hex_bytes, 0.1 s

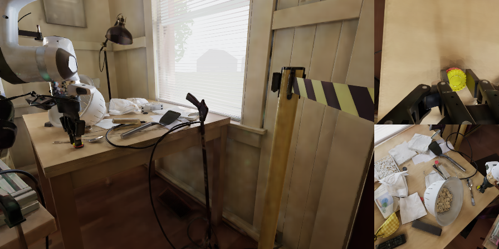R -403 259 671, 0 100 1, -81 -1 59, 30. Camera 283, 0 28 96, 100 0 0

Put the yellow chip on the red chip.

8008008008078047FBD45
